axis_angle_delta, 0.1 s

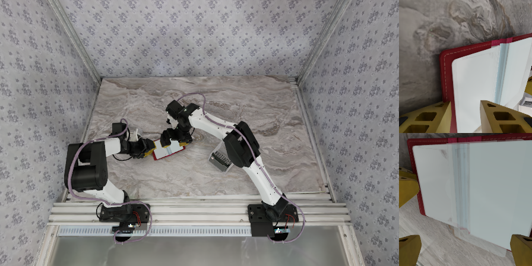R 291 121 50, -18 43 -89, 33 -82 -46, 77. L 285 218 20, 29 -65 -70, 27 -65 71, 22. Camera -167 -1 955, 50 0 -87, 0 -100 0

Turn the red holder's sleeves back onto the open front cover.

right position: -0.2 0.5 0.8; rotation: 0.93 0.26 0.25 2.0; gripper: 7.6
left position: -0.6 0.1 -0.6; rotation: 0.56 0.83 0.00 1.9; gripper: 2.2
